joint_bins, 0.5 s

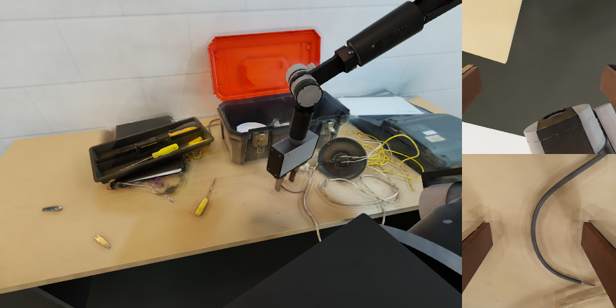R joints 38 65 -50 -111 118 52 54, 419 -392 24, 1 1 -100, 11 -99 0, 54. L joints -7 68 -55 -92 -105 148 9, 493 462 278, 0 1 -100, -100 0 0, 74. Torso joints 406. Base. Head -30 42. Camera 121 -31 539, 64 -37 -67, -50 -87 0

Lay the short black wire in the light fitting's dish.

125 129 129 126 124 128 131 166 128 128 128 128 128 128 128 255 128 128 128 128 128 128
